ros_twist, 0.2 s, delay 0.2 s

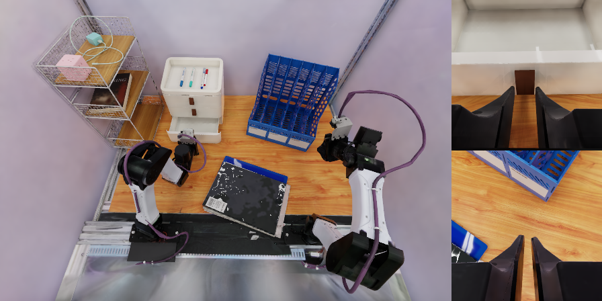R 294 -349 195, 79 21 -58, 25 -97 0, 9. L 422 193 52, 98 -5 -17, -5 -100 0, 20. Camera -114 11 860, 51 2 -86, 2 -100 -1

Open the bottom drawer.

right_twist: {linear: {x: 0.000, y: 0.000, z: 0.000}, angular: {x: 0.00, y: 0.00, z: 0.00}}
right_gripper: {position: 0.008}
left_twist: {linear: {x: -0.012, y: -0.002, z: -0.001}, angular: {x: 0.01, y: 0.01, z: 0.00}}
left_gripper: {position: 0.000}
